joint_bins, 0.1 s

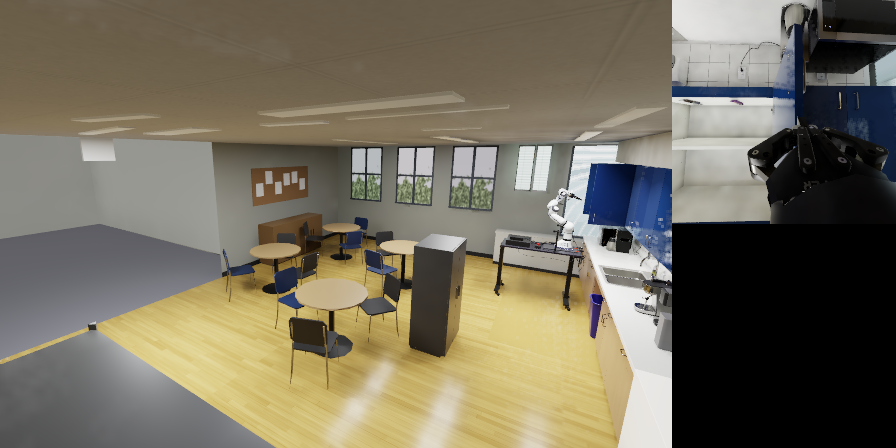R joints -6 -59 51 -92 -1 100 45, 127 453 802, 91 1 -42, -2 100 -2, 0. Camera -350 -6208 1535, -54 82 -21, 83 55 0

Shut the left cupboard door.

121 131 133 135 129 128 128 1
